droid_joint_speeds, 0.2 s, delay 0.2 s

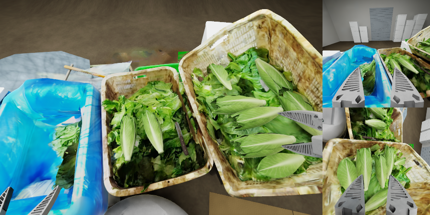R joints -91 -71 53 -113 -9 0 72, 479 -483 630, 54 7 -84, 83 11 54, 93. L joints 129 -4 -9 -163 -4 18 -5, 331 266 571, 92 1 -40, 1 -100 -2, 119. Camera 295 -89 1046, 55 -2 -84, -2 -100 1

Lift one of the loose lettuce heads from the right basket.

[-0.27, -0.05, 0.18, 0.04, 0.09, 0.05, -0.03, 0.23, 0.00, 0.00, 0.00, 0.00, 0.00, 0.00, 0.00, 0.01]
